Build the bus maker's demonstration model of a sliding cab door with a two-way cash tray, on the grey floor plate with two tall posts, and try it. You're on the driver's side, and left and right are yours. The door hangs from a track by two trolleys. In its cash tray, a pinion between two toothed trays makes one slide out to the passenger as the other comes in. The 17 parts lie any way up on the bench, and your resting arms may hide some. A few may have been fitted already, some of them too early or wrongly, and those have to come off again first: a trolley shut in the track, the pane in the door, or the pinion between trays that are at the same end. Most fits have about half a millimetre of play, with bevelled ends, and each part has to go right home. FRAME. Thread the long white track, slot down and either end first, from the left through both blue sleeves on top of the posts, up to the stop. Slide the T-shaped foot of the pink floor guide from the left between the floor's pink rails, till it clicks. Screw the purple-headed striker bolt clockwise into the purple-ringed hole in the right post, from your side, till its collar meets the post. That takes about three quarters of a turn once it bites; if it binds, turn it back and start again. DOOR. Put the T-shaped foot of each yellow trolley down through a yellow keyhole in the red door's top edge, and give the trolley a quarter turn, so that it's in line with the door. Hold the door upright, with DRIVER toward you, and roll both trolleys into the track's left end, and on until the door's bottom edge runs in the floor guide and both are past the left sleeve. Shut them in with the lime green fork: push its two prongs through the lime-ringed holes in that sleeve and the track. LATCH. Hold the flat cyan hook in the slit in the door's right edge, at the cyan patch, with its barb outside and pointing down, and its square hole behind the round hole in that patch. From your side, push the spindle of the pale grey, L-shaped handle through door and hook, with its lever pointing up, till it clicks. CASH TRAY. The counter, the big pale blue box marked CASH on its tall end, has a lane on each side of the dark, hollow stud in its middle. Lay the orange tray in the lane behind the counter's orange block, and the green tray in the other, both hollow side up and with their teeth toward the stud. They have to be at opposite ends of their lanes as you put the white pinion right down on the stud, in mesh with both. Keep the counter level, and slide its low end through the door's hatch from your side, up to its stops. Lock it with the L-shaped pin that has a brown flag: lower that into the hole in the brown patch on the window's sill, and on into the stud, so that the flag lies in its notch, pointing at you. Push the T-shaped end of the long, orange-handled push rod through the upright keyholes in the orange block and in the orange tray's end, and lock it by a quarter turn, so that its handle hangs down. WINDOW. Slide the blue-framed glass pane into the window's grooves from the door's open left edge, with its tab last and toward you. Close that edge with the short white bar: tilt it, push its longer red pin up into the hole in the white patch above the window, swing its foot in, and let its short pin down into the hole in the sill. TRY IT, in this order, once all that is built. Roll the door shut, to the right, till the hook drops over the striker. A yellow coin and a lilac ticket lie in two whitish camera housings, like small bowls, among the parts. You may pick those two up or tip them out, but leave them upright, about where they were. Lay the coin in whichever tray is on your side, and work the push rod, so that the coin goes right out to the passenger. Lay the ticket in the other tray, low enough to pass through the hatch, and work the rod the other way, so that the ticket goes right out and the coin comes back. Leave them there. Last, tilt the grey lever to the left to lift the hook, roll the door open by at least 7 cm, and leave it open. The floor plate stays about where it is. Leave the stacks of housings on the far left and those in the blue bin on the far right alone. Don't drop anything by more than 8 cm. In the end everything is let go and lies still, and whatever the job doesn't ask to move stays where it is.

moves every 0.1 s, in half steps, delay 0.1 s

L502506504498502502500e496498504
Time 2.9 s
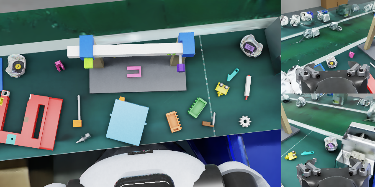C580 R636780314452559565580499560090e623733191 L354742280531557576593499463090e390715158

L509520519491508507500e483490515
L521544540483514517500e466480530
L532564556476522524500e453470545
L546580565472532532500e441460564
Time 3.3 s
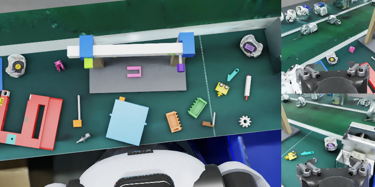C580 R636780314452559565580499560090e623733191 L357749287530568567589505455090e384712164

L551590570469540542500e434452580
L557598570466546550500e433446598
L561600570468554554500e436442614
L564598567470560558500e443438628
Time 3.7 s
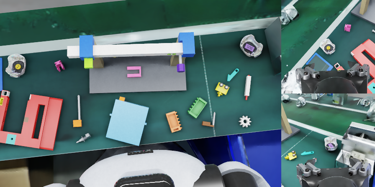C580 R636780314452559565580499560090e623733191 L365768302518589541566520428090e372701183

L566594565474568562500e454436641
L574586565480574563500e468436650
L582580562484578561500e483440655
L592572559488582557500e499444658
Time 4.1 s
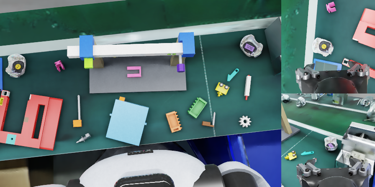C580 R636780314452559565580499560090e623733191 L376783315494596526519527406090e365690208

L597562551490586553500e515446655
L607556544493586548500e530454650
L614556530493582540500e540462641
L615554516494578534500e549470626
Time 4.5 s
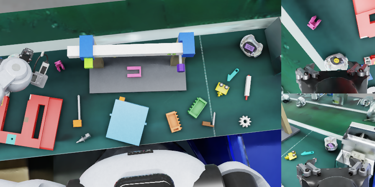C580 R636780314452559565580499560090e623733191 L398795329474590534447516417090e370680242

L608548503494572528500e553476610
L599544493494562522500e550480590
L581536486495552516500e545486571
L559528484495538510500e535490549
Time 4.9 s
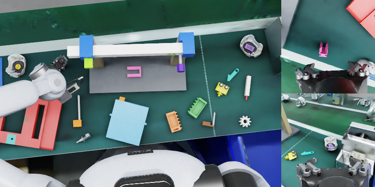C580 R636780314452559565580499560090e623733191 L418803330477587544414503449090e379675261

L533518486498522506500e520494527
L515508493498508502500e509500513
L504504494
hold
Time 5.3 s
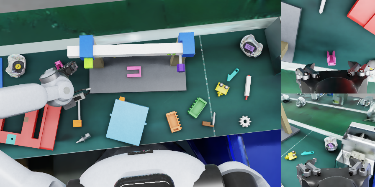C580 R636780314452559565580499560090e623733191 L422805328479587545410500457090e382674266

hold
hold
L500502500500500500460
L500502498500500500460
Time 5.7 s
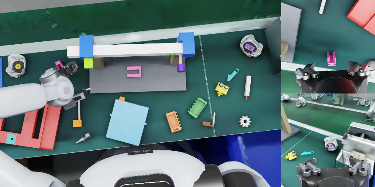C580 R636780314452559565580499560090e623733191 L423805328479587545410500457080e382674266

L500500500500500500460
L500500500500500500478
L500500500500500500490
hold
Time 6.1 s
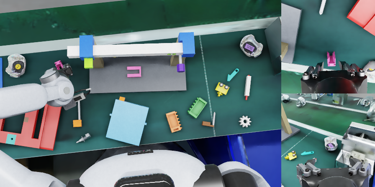C580 R636780314452559565580499560090e623733191 L423805328479587545410500457040e382674266

hold
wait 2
L500516502
L500530502
L500532502502502500500
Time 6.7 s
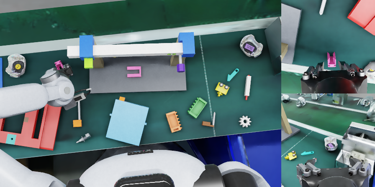C580 R636780314452559565580499560090e623733191 L423808328479587545410500457040e383676267

L498524504
L496520504
L496516504
L496514506
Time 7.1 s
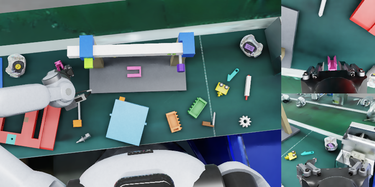C580 R636780314452559565580499560090e623733191 L422812329479587545409500458040e384678269

L497512508e496516498
L497512508e494518498
L498510504
L496508504
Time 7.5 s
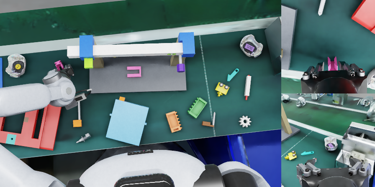C580 R636780314452559565580499560090e623733191 L422814330479587545409500458040e383681269

L498506504
L500504504
hold
L502500502500500500460
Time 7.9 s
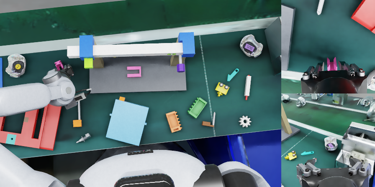C580 R636780314452559565580499560090e623733191 L421815331479587546409500458040e384682269

L500500500500500500460
L500500500500500500473
L500500498500500500477
L500500498500500500477
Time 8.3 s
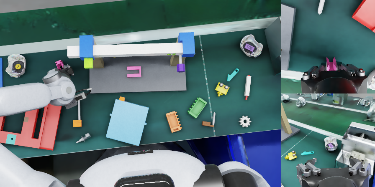C580 R636780314452559565580499560090e623733191 L422815331479587546409500458024e383681269

L500500498500500500477
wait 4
L498486498
L498472498
L491452491497494492490
L483442483493490483490
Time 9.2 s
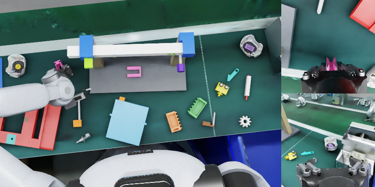C580 R636780314452559565580499560090e623733191 L421812329480587545410501457024e381680265

L466440474490480471490
L454444465487474463490
L448448462487468461490
L452450467487466459490
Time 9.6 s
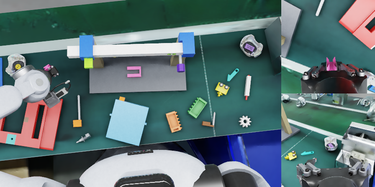C580 R636780314452559565580499560090e623733191 L413800321496595532421516441024e370677240

L466456470487468459490
L476460474487466459490
L506466478487468459490
L523470484487468461490
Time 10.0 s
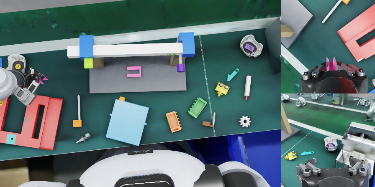C580 R636780314452559565580499560090e623733191 L410794313516596523441528424024e365682221

L549478485487468461490
L565484486487468459490
L581494490485470459490
L591500494483470459490
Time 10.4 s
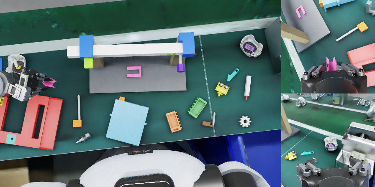C580 R636780314452559565580499560090e623733191 L422790309539590519469532411024e365684217

L598508501483470461490
L602516503483470463490
L604524507485472463490
L606528509485474463490
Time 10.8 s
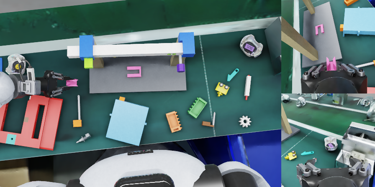C580 R636780314452559565580499560090e623733191 L443791311560577521500526404024e366683226

L607532515484476465490
L607534521484476467490
L605536523486476467490
L605536523486476467490
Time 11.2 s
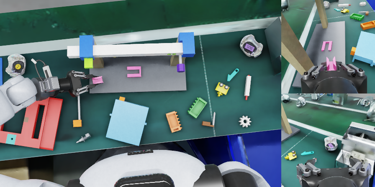C580 R636780314452559565580499560090e623733191 L468797316575560528526511404024e370687245

L589538518488480473490
L573536517492484477490
L537540511495492488490
L510542505e527516546
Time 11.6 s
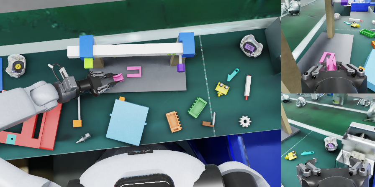C580 R636780314452559565580499560090e623733191 L483805318581550532537500407024e376696258

L497530508e523498538
L496520504
L496510506
L498506506
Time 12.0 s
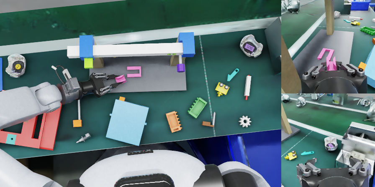C580 R636780314452559565580499560090e623733191 L483809318581549532537500407024e379697264

L496506504e509494515
L496506504e509492515
L494506502
L494506502
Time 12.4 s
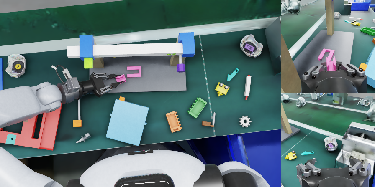C580 R636780314452559565580499560090e623733191 L483809319581549532537500407024e380696265

L494506502
L494506502
L496506502
L496506502
L494506502500498502514
L494506502500498502513
L496506502500498502511
hold
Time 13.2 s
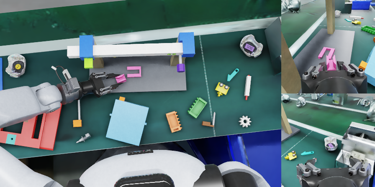C580 R636780314452559565580499560090e623733191 L482810319580550533538500407033e380696265

hold
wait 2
L486484495
L471468488
L463458483
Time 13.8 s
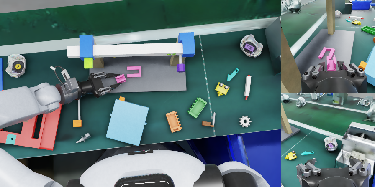C580 R636780314452559565580499560090e623733191 L479807318580550533538500407035e378694261

L465458482
L462448467
L459440453
L460436445
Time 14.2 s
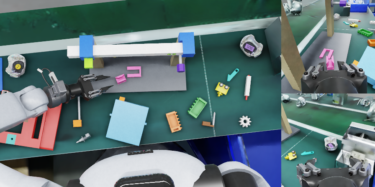C580 R636780314452559565580499560090e623733191 L472799313580550533538501407035e372689250

L462434445
L462434447
L461432449
L463432451
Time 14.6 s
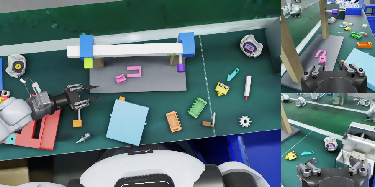C580 R636780314452559565580499560090e623733191 L463787301580551532537500407035e366687223

L463430453
L481450479
L496472506
L502492504
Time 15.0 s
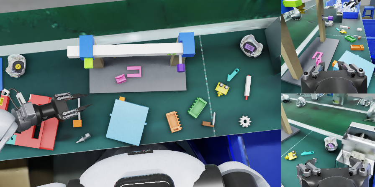C580 R636780314452559565580499560090e623733191 L457777294580550533538500408035e368699192

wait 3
L498502502500498500500e500502498
L489512507500488500500e507512480
L479528515498474500500e517528457
L469542516498460500500e529542434
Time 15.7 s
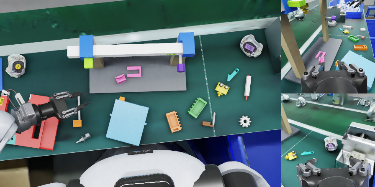C580 R636780314452559565580499560090e623733191 L454780296576551540547500411035e370702187

L461550515498450500500e542554417
L457558509496444500500e559564406
L458562505496438500500e575574403
L462560501496434498500e593580402
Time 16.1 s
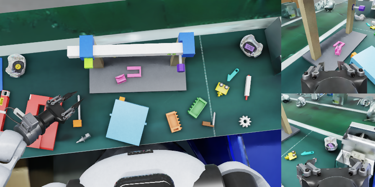C580 R636780314452559565580499560090e623733191 L443792299553553567578501438035e382714170

L468556494494434498500e609582407
L475550488492434497500e624582418
L483538485492436497500e635578431
L491526481492438497500e642572444
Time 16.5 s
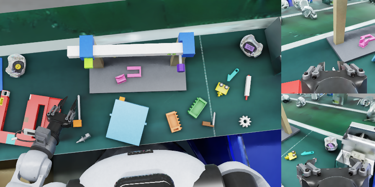C580 R636780314452559565580499560090e623733191 L435803297515557581598500482035e405730154

L499512480494442498500e643564460
L505502480494448498500e640554474
L507494480492454497500e629544487
L507488482494460498500e615534496
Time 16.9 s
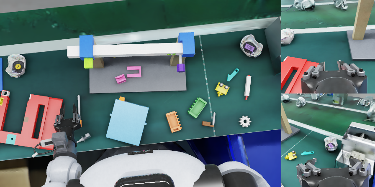C580 R636780314452559565580499560090e623733191 L433805292483562577598500521035e432741147

L507484486496468498500e594524501
L507488488496478498500e570516503
L506490496498488498500e542510503
L504494498e516504501
